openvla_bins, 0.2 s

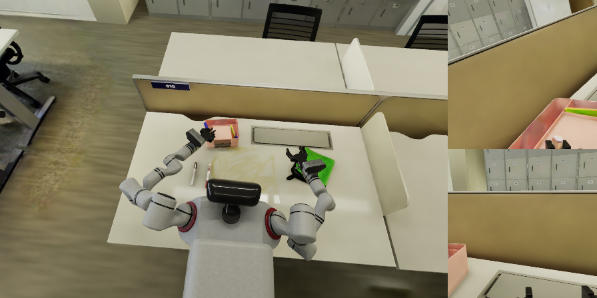R 368 4 1206, -22 -69 69, 97 -18 13, 63. L -63 -103 1292, 55 -52 66, 69 72 -1, 12. Camera 1203, 2 -49 -87

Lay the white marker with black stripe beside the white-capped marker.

128 128 128 128 128 128 255 129 127 125 128 127 129 0
